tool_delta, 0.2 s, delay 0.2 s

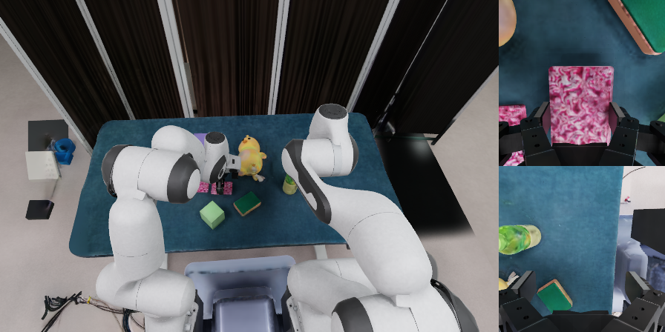R 216 867 519, 1 100 -1, 8 -1 -100, 85. L -103 1150 653, 1 100 -3, -2 -3 -100, 54. Camera 1188, 1 83 55, 100 -2 0

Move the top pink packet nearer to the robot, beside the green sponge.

L503501518503499497460
